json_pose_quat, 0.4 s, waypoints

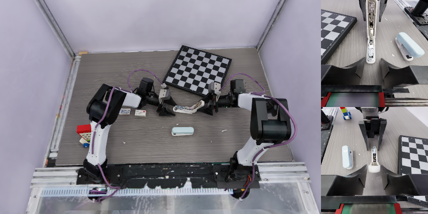R 308 -168 77, 18 95 -26, 98 -19 -2, 43. L 325 -46 19, -19 -95 -25, -98 19 3, 51. Camera -176 -5 948, 48 3 -87, -1 -100 -4
{"right": {"position": [0.308, -0.168, 0.077], "rotation": [0.393, -0.617, -0.501, -0.463], "gripper": 0.043}, "left": {"position": [0.325, -0.046, 0.019], "rotation": [0.480, 0.511, -0.604, 0.379], "gripper": 0.051}}

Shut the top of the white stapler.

{"right": {"position": [0.310, -0.166, 0.079], "rotation": [0.389, -0.615, -0.507, -0.463], "gripper": 0.044}, "left": {"position": [0.331, -0.051, 0.020], "rotation": [0.467, 0.515, -0.608, 0.385], "gripper": 0.052}}
